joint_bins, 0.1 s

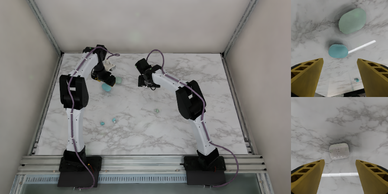R joints 36 132 107 -45 15 33, 456 -36 52, 42 -2 -91, -3 -100 0, 74. L joints -8 134 119 -74 4 18, 451 224 66, -1 -7 -100, -46 -89 7, 76. Camera -164 1 956, 50 -1 -86, -1 -100 1

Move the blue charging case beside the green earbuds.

128 128 128 128 128 128 201 128 128 128 128 127 130 208
